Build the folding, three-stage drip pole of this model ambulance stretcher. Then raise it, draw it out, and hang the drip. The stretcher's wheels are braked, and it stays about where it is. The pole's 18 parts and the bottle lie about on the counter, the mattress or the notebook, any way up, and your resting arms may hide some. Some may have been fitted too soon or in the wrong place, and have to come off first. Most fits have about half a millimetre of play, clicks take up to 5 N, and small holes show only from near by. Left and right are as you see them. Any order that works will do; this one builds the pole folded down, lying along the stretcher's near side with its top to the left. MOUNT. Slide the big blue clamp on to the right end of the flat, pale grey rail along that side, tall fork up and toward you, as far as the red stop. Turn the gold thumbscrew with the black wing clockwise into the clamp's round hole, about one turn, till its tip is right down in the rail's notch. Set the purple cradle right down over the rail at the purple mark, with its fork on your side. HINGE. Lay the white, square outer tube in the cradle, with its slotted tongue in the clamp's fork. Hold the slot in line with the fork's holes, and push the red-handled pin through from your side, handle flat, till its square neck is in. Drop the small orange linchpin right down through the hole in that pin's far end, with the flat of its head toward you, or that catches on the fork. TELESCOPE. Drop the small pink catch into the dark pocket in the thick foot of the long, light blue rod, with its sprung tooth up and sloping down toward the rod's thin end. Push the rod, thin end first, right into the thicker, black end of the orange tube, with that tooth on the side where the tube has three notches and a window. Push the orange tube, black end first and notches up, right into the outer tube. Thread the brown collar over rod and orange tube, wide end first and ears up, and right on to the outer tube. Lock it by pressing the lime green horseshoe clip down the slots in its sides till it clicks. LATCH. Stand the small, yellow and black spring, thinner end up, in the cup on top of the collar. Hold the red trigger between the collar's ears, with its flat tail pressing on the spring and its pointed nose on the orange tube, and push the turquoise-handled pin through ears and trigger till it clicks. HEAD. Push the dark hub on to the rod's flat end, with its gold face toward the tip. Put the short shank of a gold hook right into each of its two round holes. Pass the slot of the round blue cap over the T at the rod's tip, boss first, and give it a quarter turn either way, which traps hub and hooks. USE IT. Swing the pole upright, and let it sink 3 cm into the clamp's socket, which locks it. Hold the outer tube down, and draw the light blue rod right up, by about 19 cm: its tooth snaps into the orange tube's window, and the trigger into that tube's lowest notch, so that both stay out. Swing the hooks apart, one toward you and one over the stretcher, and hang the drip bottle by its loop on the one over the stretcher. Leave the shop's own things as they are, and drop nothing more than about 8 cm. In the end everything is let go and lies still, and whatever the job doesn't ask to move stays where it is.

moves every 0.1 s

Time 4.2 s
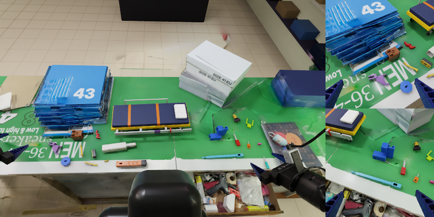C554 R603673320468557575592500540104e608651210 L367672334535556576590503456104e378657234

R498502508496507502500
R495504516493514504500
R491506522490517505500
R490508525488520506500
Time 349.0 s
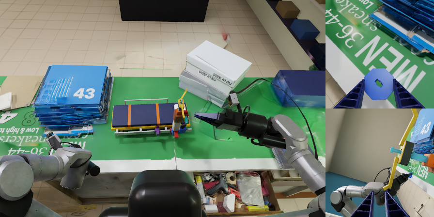C554 R535641348404494526503594533017e619638269 L395709337442565549568505573042e419604275

R504495498514491496500 L517459509501507504490
R503497499510494497500 L516463509501507503490e501491471
R501499500505497498500 L516466508501506502490e495495474
L517467509501506502490
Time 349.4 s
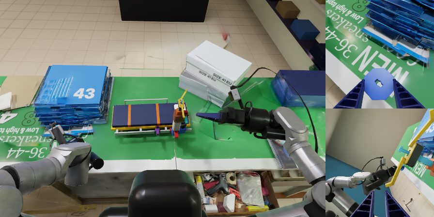C554 R536640347401495516503588547017e616637275 L402693340445563555575509566042e422599262

L516469509501506503490
L516471508501505502490
L514477506501504501490e493501489
L512480506501504501490e490503493
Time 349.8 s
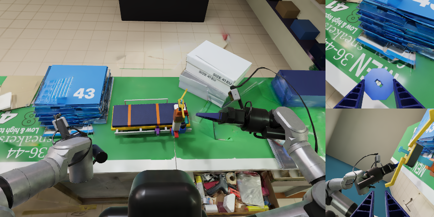C554 R536640347401495516503588547017e616637275 L408683343447561558579511560042e422598256

L510485504500503501490
L508485505
L517475507500505502490
L528463510500508503490e499500490
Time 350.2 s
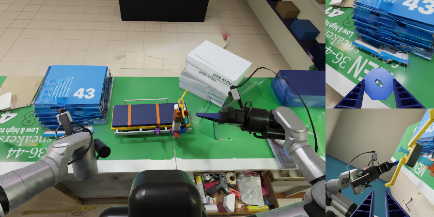C554 R536640347401495516503588547017e616637275 L412678344448561560581513556042e422598254

L540453514500511502490e501499492
L547451514499512501490
L551450515500513501490
L554454515499514501490
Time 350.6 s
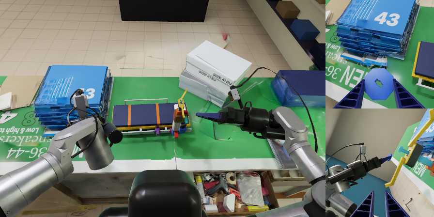C554 R536640347401495516503588547017e616637275 L433657351459562567591517539042e426597253

L557460514498515500490
L559463513498515500490e511499518
L561467512498516499490e511500522
L564472512497517498490
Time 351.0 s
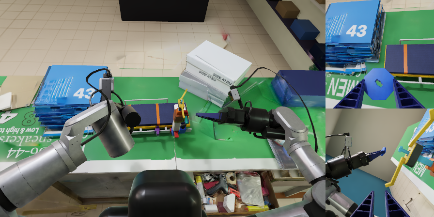C554 R536640347401495516503588547017e616637275 L458643356476565573597518516042e431596259

L566476511497518497490
L567479511497519496490
L567483510497521496490
L568486510497522496490e514507530
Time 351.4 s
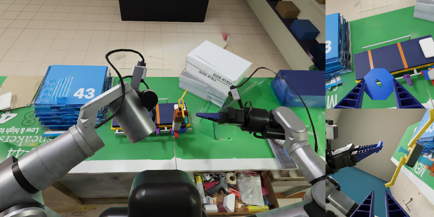C554 R536640347401495516503588547017e616637275 L486635360500569573598514486042e439597268

L568491509498524495490e510510532
L569495508498526494490
L562498506499525493490
L554500506499523493490
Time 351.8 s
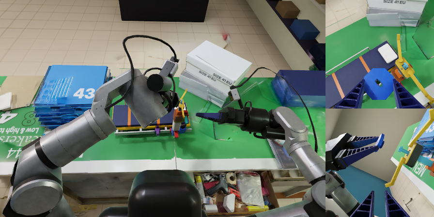C554 R536640347401495516503588547017e616637275 L513634363532569566587507451042e442601280

L542503505500519494490
L534504505500516495490
L519508502500510497490
L510512502500505498490
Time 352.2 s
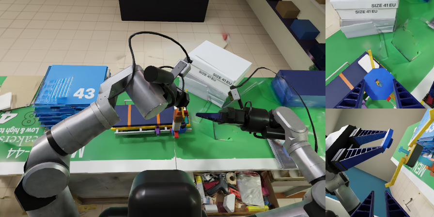C554 R536640347401495516503588547017e616637275 L525636365548566558576502435042e443605287

L503509499e494504506
L500504499e497503504
hold
hold
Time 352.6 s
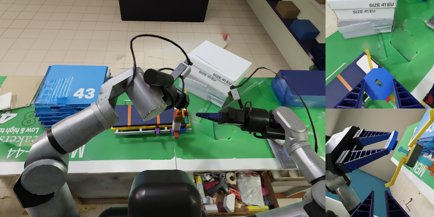C554 R536640347401495516503588547017e616637275 L525637365549566558575502434042e442606288

hold
L501503498
L501505498
L501503499
hold
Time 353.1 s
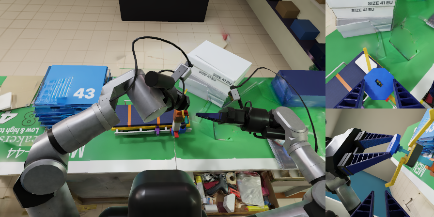C554 R536640347401495516503588547017e616637275 L526639365549566557575502434042e441606288

L499502501
L499505501
L499505500
L500505500
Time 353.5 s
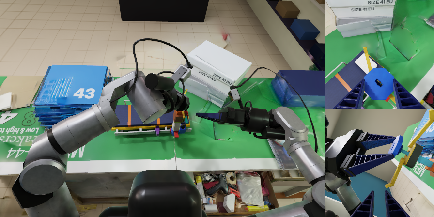C554 R536640347401495516503588547017e616637275 L525640365549566557575502434042e441606288

L500505501
L499504501
L499502501
hold
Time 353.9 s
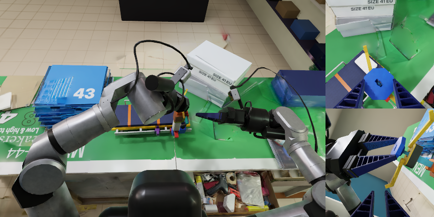C554 R536640347401495516503588547017e616637275 L526641365549566557575502434042e441606288

hold
L499503501
L499506501
L499506500
L499506500
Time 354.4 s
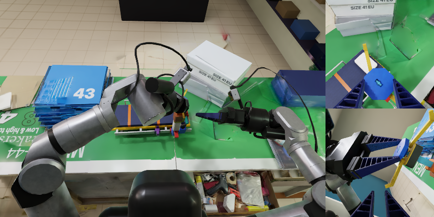C554 R536640347401495516503588547017e616637275 L525643365549566557575502434042e440606288

L500506500
L500507500
L499504501
L499502500
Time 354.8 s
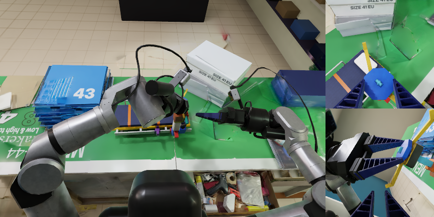C554 R536640347401495516503588547017e616637275 L526644365549565558575502434042e439606288

L499502500
L499502500
L499502500
L499502500
L499502500
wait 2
L500502500500506501490
L500501499500513502490
L500501500499514501490
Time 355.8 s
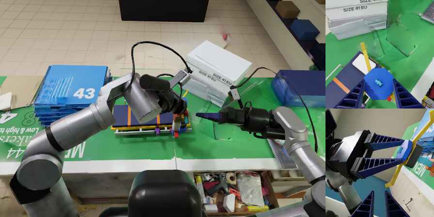C554 R536640347401495516503588547017e616637275 L526644365554566552566504425042e437608291

L500501500499514500490
L500501501499514500490
L499501501499514500490
L500501501499514500490
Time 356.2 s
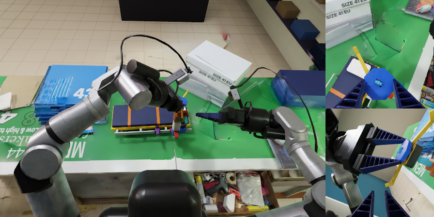C554 R536640347401495516503588547017e616637275 L526644364564567539549504413042e435613297

L500501500499514500490
L500501501499508500490
L499501502
hold
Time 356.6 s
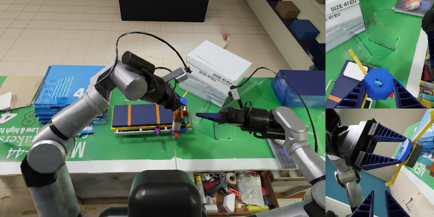C554 R536640347401495516503588547017e616637275 L526644364567567532540503408042e436616300

hold
hold
L500501500500500500514
L500501500500500500508
L500501500500500500505
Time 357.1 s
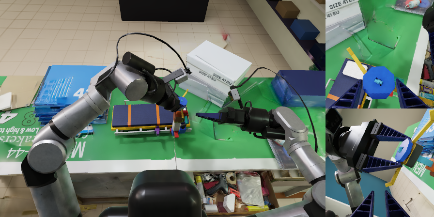C554 R536640347401495516503588547017e616637275 L525646364567567531540503408050e436617300

L501497500
L501497500
L501497500
L500498500
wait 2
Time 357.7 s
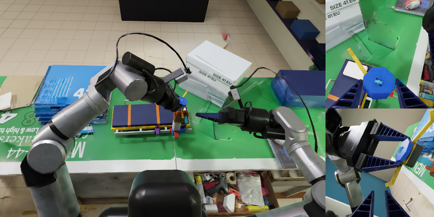C554 R536640347401495516503588547017e616637275 L526645364567567531540503408049e436617300

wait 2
L496488498
L491477496
L492474496501497499500
L494479496502494498500
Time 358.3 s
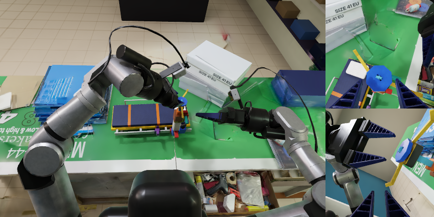C554 R536640347401495516503588547017e616637275 L523638363567567533541503409049e436615298

L497485495505485496500
L499489493507476494500
L500499488508477495507
L500506488508479496507
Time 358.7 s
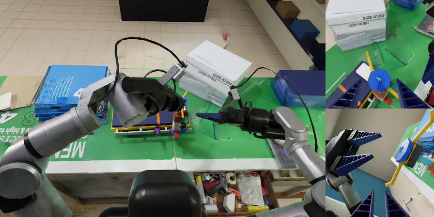C554 R536640347401495516503588547017e616637275 L522632361559557557567505426051e430606286

L498513491506480497507
L499515491506481497500
L499516494505485498500
L499510496503493500500
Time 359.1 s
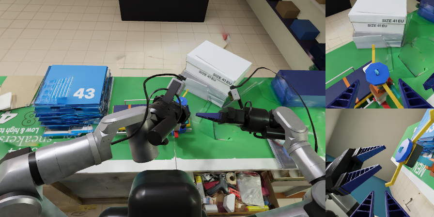C554 R536640347401495516503588547017e616637275 L522638358544548576585505448057e436598272

L498504499
hold
hold
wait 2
L502505506
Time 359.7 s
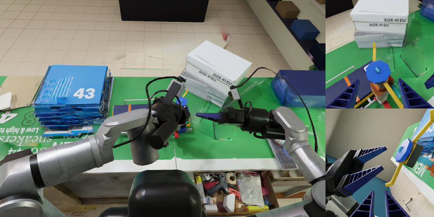C554 R536640347401495516503588547017e616637275 L522638358543547577586506449057e437598271

L503509510500499500500
L503510511
L503507509500499500500
L502504506
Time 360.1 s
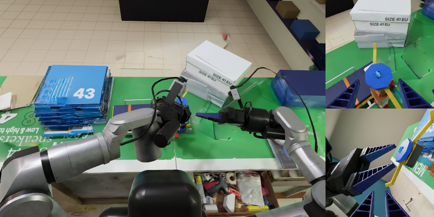C554 R536640347401495516503588547017e616637275 L523642362542548577586506450057e440598273

L502503505e499504510
L502502506e498505512
L502503505
L502502505
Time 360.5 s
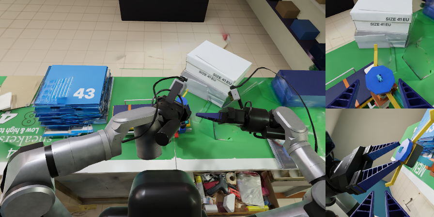C554 R536640347401495516503588547017e616637275 L524643364541548578587506450057e440599276

L503503505
L503502505
L501501504e499504509
L500500502501499500460e497504508
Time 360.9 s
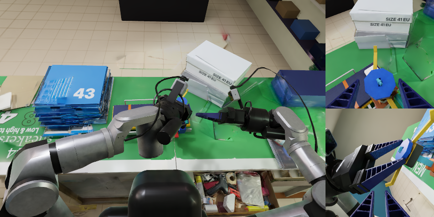C554 R536640347401495516503588547018e616637275 L525644365541547578587506451051e440600278

L501500500500499499460
L501500499500500500460
L500500500500500500460
L500501500500500500460
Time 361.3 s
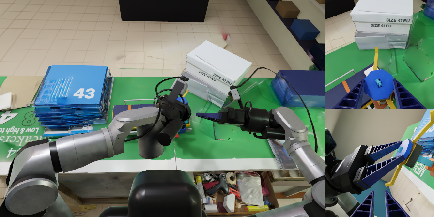C554 R536640347401495516503588547018e616637275 L525643365541547578587506451043e440601279

L500501500500500500460
hold
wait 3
L500500500499508500490
L500500499499516501490
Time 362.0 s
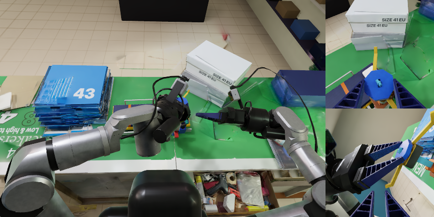C554 R536640347401495516503588547018e616637275 L525643365547547574582507443043e436602281

L499500501499518500490
L501500500499519499490
L500501501499519499490
L499500501499518499490
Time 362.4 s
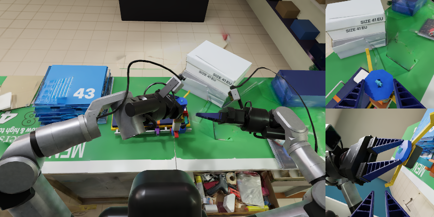C554 R536640347401495516503588547018e616637275 L526643364564548560565508424042e425609288

L499500501499518500490
L499500502499518500490
L499500502498517499490
L499500502498517499490
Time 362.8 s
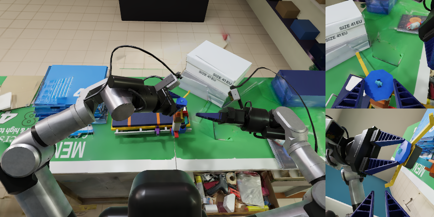C554 R536640347401495516503588547018e616637275 L526643364579549537539508408042e421622299

L499500502499518500490
L499500502499518500490
L499500502499518500490
L499500503499518500490e530507514
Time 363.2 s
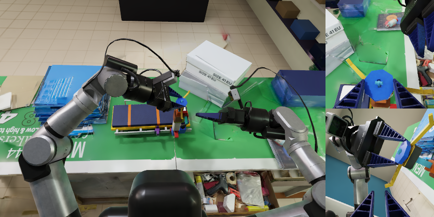C554 R536640347401495516503588547018e616637275 L526643363586549513511507401042e428629307

L499500503499518500490e541504512
L498501505499517501490
L498500504499509501490
L498501506
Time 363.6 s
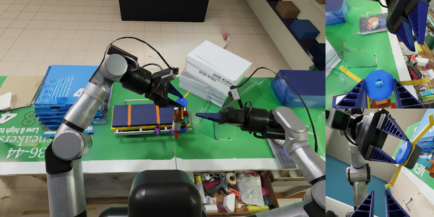C554 R536640347401495516503588547018e616637275 L526643363587549497493506400042e441630310

L498501503
L499501502
L499501502e499504502
L499501502e498505503
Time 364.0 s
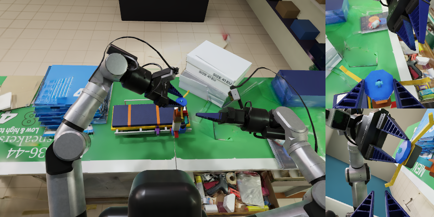C554 R536640347401495516503588547018e616637275 L526643363587550497493507400042e441629310

Le498505503
Le498505503
Le498505503
Le498505503
Le498505503
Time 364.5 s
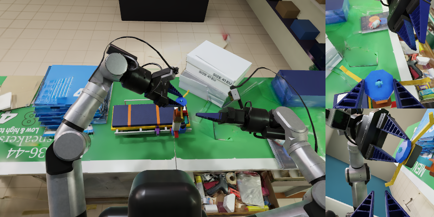C554 R536640347401495516503588547018e616637275 L526643364587550497493507400042e442629310

L500501500500500500514
L500501500500500500508
L500500500500500500506
L500497500
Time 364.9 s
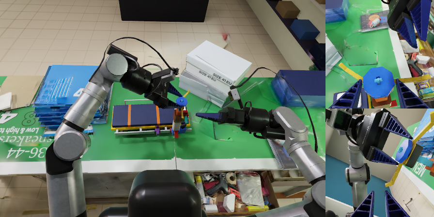C554 R536640347401495516503588547018e616637275 L525644364586550497493507400050e441629310

L500497500
L501498500
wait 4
R500503514502502499495 L491494500
R500507528505504497495 L482489500
R499512543506505496490 L480487501
R498514551506505496492 L483490501
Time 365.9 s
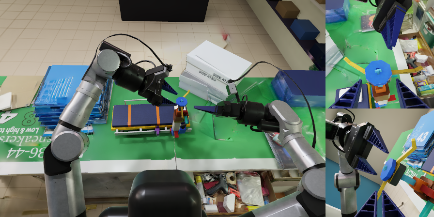C554 R535643359402498520509584553006e612636283 L519641364587550497493507400050e441628309

R494511544505504496492 L491495501
R491507535504504497500 L497498501
R491502522502503499500
R491501513
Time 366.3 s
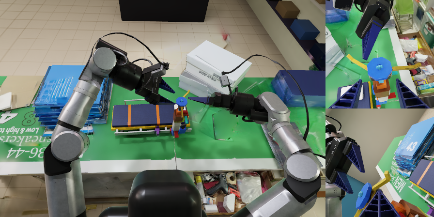C554 R531646371403501523514581556000e607637293 L518640364587550498494507400050e441628309

R493499508
R493500506
R495499505
R495499505
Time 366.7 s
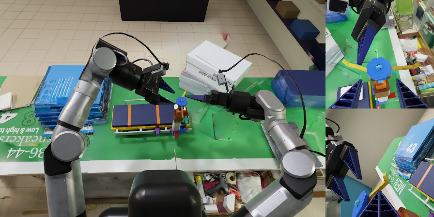C554 R529646374403501524514581556000e605637295 L518640364587550497493507400050e441628309

R495499505
R495499505
R495499505
R495499505
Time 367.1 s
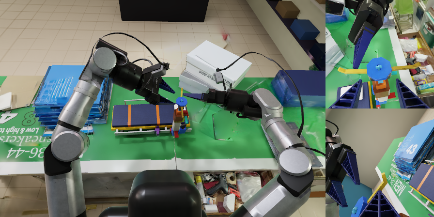C554 R526645375403501524514581556000e603637297 L518640364587550497493507400050e441628309

R497499503
R499499502
hold
hold
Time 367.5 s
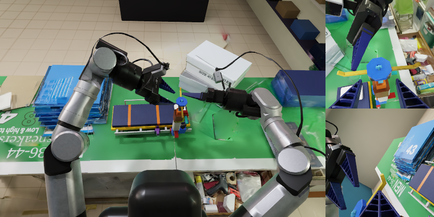C554 R526645376403501524514581557000e603637298 L518640364587550497493507400050e441628309

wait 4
R510501492 L495498502503496502500
R520501484 L489495505506491503500
R532507480 L483495505509487504500
R536513479500500499500 L483499505509485505500
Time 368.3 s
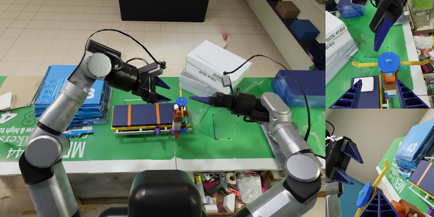C554 R535646370403500524514581557000e608637292 L512637367584552516509516402050e427623302

R543526480500501498514 L480498505511482505500e458488472
R546534480500501498505 L477497507513479505500e462487468
R538537483504499497507 L483496502511479498493
R529535485510497495500 L489501500508478494493
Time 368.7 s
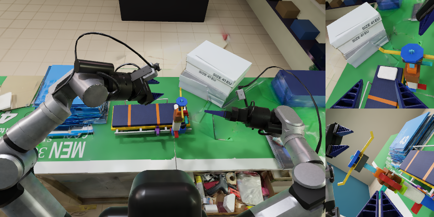C554 R550657363403502524516579560005e613640286 L505634371574549546536530412047e413617291

R515536487520492492517 L493508499502483484492
R507539488527489490513 L497508497500488475495
R493536494529487490520 L496514498498493474493
R484532497530487490514 L501514494498497475495
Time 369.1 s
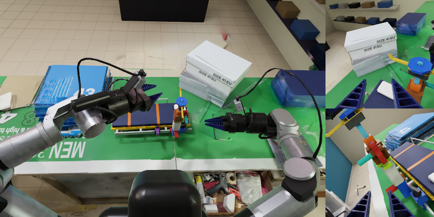C554 R551674359401510509513544589031e610646292 L503635371575520563562512422037e403619281

R472524503531486491520 L503515496499503477494
R467521507531486490513 L506518494502508479500
R465513510525488493508 L507519496503510484494e483542524
R480503506512494497500 L508515495503509492500
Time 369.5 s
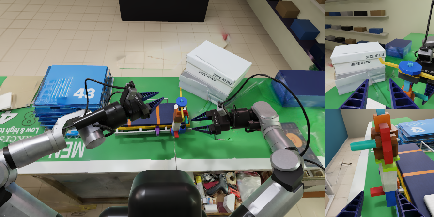C554 R539681361402519497499507600047e605648300 L506641369584498554554501416030e398629287

R481504508510495497500 L509513495505512491500
R480504510508496498500 L513515495504518493500
R485501506504498499500 L509518497500513499500
R491500506 L511517497502516502500
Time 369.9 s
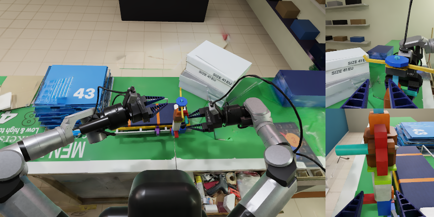C554 R533682364402522496495499600047e601648304 L511646366593490534535502406029e401635294

R493499503 L516519493501521503500
R496500501 L515524496500520505500
L511516498501514504500
L508513499500510503500
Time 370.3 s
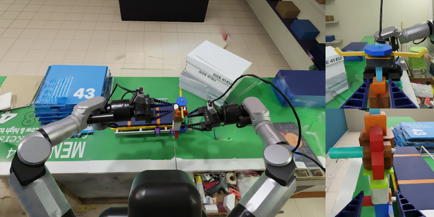C554 R531682365403522496495499600047e601648304 L517653363599495509509503400029e412635303

L503507500500505501500
L500504502
L498502501
L499502500
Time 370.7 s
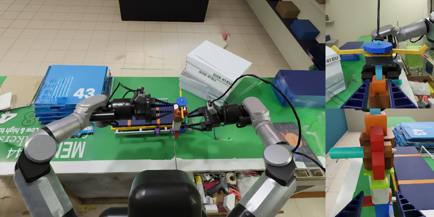C554 R531682365403522496495499600047e601648304 L518655364600495506507504400029e414636305

L499502499
L499502499
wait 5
R496500499501499501500 L504500500
R493501499 L507500501500499501500
R492501500 L508500501
